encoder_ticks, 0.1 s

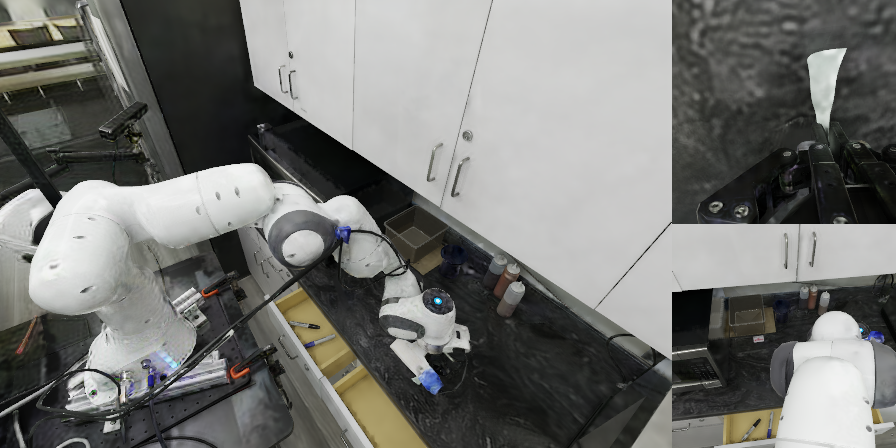R joints -12 83 -12 -74 35 161 -50, 605 -285 56, 11 -6 -99, -4 100 -6, 9. Camera 144 -528 1036, 38 64 -67, 85 -52 -1
1910,2995,1907,1208,2451,3882,1481,9

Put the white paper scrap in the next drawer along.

1919,2834,1928,988,2468,3922,1429,0
